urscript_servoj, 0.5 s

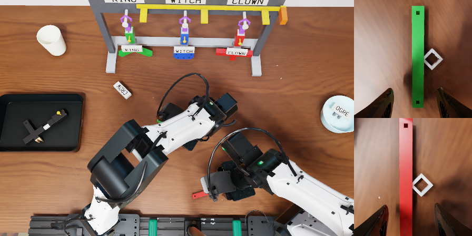R joints 41 72 29 -39 -18 -66, 116 -87 29, -10 33 -94, 95 30 0, 43. L joints -49 116 77 -57 -18 -107, 272 30 34, 18 27 -94, 85 -53 1, 44. Camera 10 43 892, 34 1 -94, 1 -100 0
servoj([0.7105, 1.2572, 0.5137, -0.6836, -0.3187, -1.1549]) # right
rq_move(133) # right
servoj([-0.8487, 2.0228, 1.3422, -0.9880, -0.3101, -1.8664]) # left
rq_move(132) # left

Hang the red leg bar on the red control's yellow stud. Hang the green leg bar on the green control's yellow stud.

servoj([0.7273, 1.2871, 0.4696, -0.6280, -0.3153, -1.1098]) # right
rq_move(130) # right
servoj([-0.8264, 2.0747, 1.3340, -0.9503, -0.3219, -1.8430]) # left
rq_move(131) # left
